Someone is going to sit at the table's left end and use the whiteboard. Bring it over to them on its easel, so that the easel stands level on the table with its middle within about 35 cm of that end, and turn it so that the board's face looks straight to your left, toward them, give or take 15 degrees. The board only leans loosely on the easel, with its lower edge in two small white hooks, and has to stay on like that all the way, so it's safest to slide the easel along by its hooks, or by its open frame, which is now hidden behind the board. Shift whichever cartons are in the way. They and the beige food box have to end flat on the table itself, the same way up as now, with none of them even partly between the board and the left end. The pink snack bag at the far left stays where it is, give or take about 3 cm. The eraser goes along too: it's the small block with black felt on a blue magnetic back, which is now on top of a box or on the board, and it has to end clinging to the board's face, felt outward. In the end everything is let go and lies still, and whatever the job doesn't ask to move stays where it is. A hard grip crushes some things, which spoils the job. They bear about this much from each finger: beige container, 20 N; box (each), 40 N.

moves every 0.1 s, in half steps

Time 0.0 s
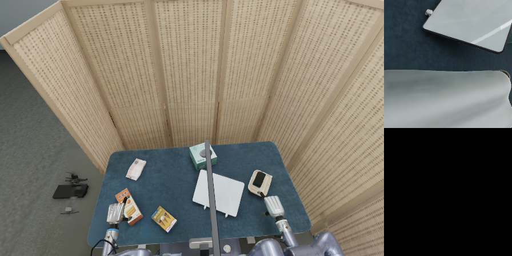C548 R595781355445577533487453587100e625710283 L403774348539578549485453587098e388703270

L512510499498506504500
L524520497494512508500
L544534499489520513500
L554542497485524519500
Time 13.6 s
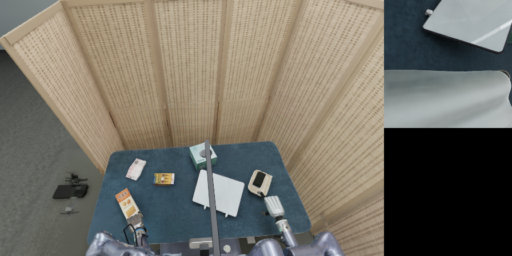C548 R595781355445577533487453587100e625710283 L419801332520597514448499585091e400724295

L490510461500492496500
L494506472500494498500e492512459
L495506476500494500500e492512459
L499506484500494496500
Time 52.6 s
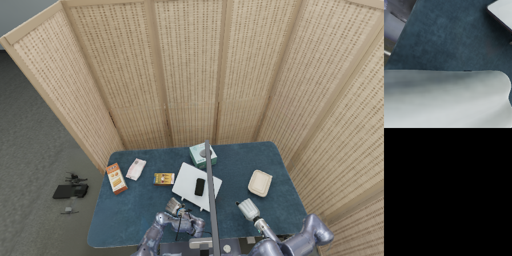C548 R568791347470595508448476582052e621708299 L472815369536578551415505552037e459736319

L517508517
L515508517
L517508517
L513506515
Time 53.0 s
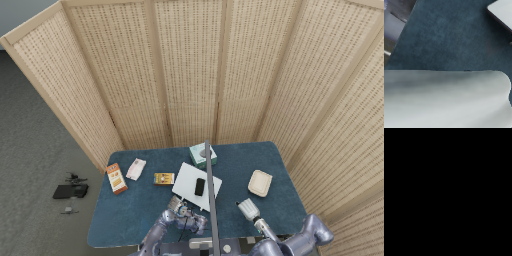C548 R568791347470595508448476582052e621708299 L475817373536578551415505552037e466732321

L509504511
L508504508e532480504
L507502510e534480502
L509500515
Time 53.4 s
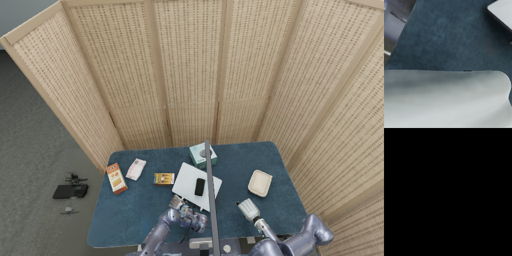C548 R568791347470595508448476582053e621708299 L476818375536579550415506552037e472729322

L507498516
L506502506500500500464
L504502502500500500464e518490499
L502500500500500500494
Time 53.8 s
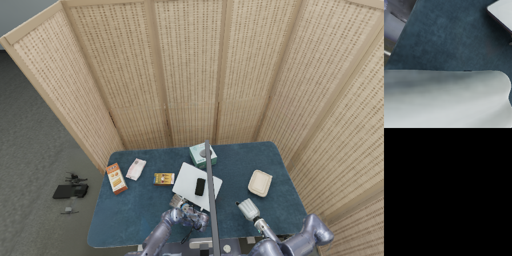C548 R568791347470595508448476582053e621708299 L477818376536578551415505552011e474727321

L502500500500500500494
L502500500500502500494
hold
hold
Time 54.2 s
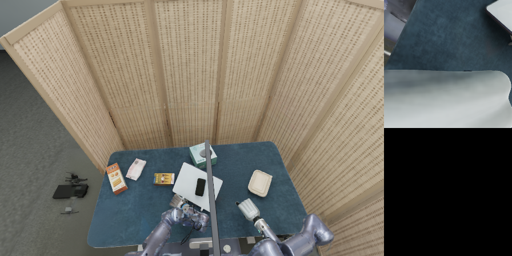C548 R568791347470595508448476582053e621708299 L477818376536578551415505552011e474727322

hold
hold
L482500497500504500494
L464500494500510500494
L438498492500516502494
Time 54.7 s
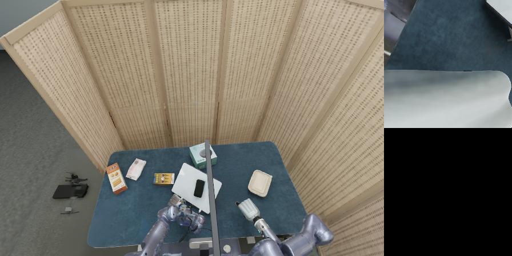C548 R568791347470595508448476582053e621708299 L473818375540578548418506557011e470725325

L424498490500520504494
L440498495500514504494
L442498497500514502494
L434498494500520500494
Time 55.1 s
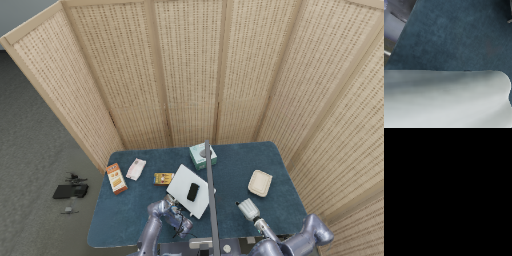C548 R568791347470595508448476582053e621708299 L461818373545578543426506567011e458722329

L434498494500516502494
L436498496500516502494
L434498494500522500494e430492502
L436498494500518502494e436494498
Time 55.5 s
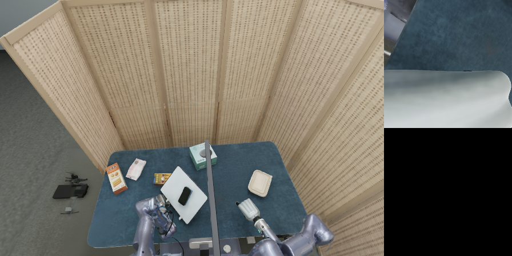C548 R568791347470595508448476582053e621708299 L448818372550579536436506576011e446719331

L438500494502516502494
L434500494502520500494
L436498492500516502494
L436498490500516502494
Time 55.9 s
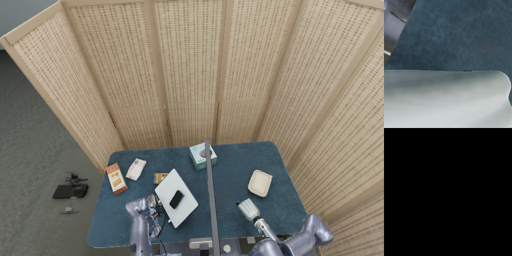C548 R568791347470595508448476582053e621708299 L437818371555578530446506584011e436718329

L435500488500522500494
L436500490500518504494
L437498488500518504494
L437498486500520500494e439496472
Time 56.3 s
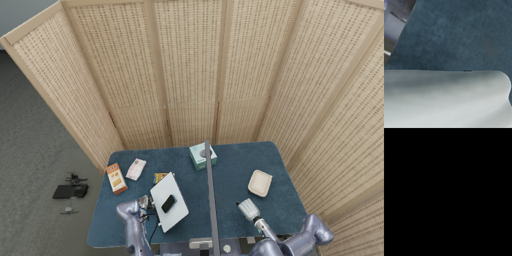C548 R568791347470595508448476582053e621708299 L425818369558578522458506591011e426717326

L437498486500516502494e445498473
L437500484500516502494
L437500480500520500494
L441498481500518502494
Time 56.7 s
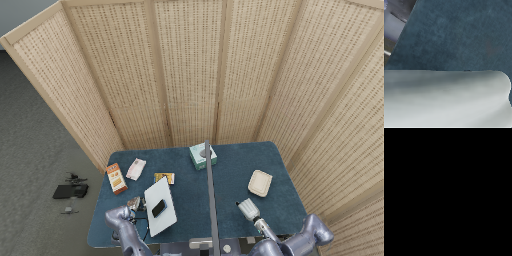C548 R568791347470595508448476582053e621708299 L412817365561578514470506595011e416717320

L441500477500518502494
L439500474502520502494
L441500475502516504494
L453500475500514502494
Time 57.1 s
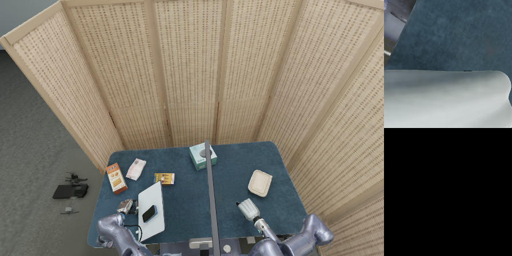C548 R568791347470595508448476582053e621708299 L401817361561579507481505598010e410721312

L463500478500514500494
L467500478500512500494
L475502481500510500494
L483502485500508500494
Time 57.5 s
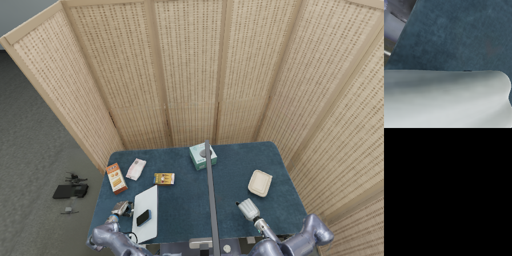C548 R568791347470595508448476582053e621708299 L395817358562578503489505599010e406724305

L487500487
L489500489500504500494
L488500491500506500494
L488500491
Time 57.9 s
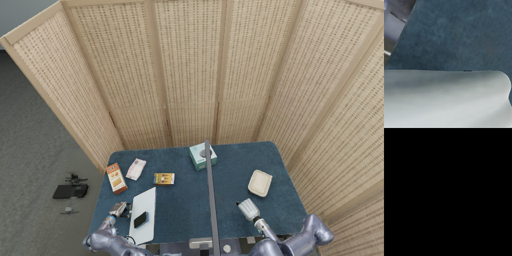C548 R568791347470595508448476582053e621708299 L392817356562578500492506600010e405726301

L488500491502504500494
L490502491
L494502494
hold
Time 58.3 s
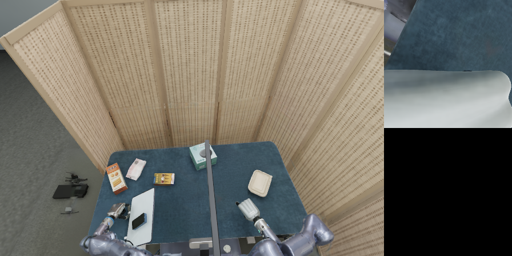C548 R568791347470595508448476582053e621708299 L390817354562578500493505600010e404728297

hold
hold
L502500500500502500530
L502500500500502500530
L502500500500500500519
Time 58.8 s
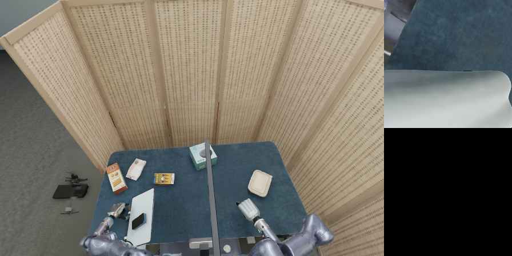C548 R568791347470595508448477582053e621708299 L390817354562579500494505600027e404729297

L502500500500500500505
L502498504
L502496504
hold
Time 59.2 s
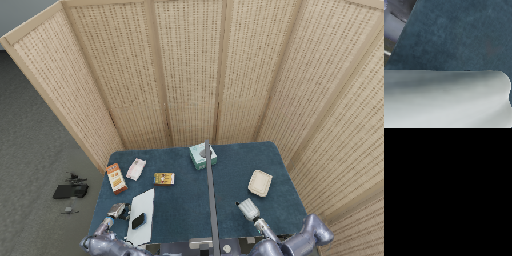C548 R568791347470595508448477582053e621708299 L390817354562579500494505600028e404728297

L492486500
L482474501
L474454501
L474442497
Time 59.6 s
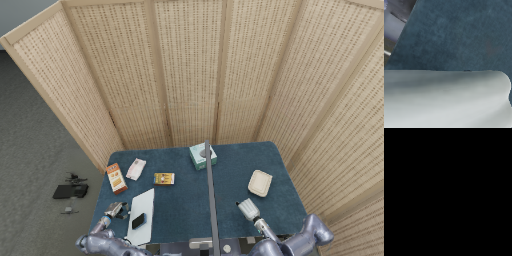C548 R568791347470595508448477582053e621708299 L387811354562578500494505600028e402723299

L476424499
L482416501
L486430501
L490446501
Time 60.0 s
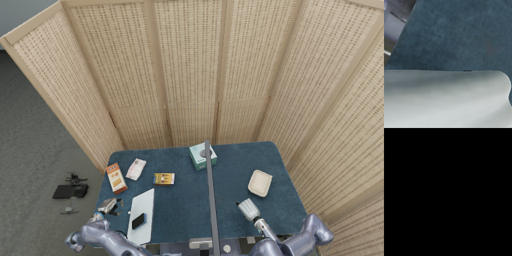C548 R568791347470595508448477582053e621708299 L383796354562579500494505600028e400711305

L496476498
L498492500
hold
hold
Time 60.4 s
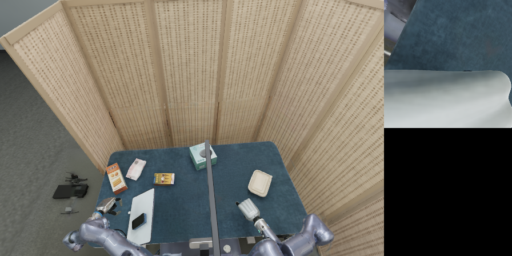C548 R568791347470595508448477582053e621708299 L383794354562579500494505600028e399709306

hold
hold
hold
hold
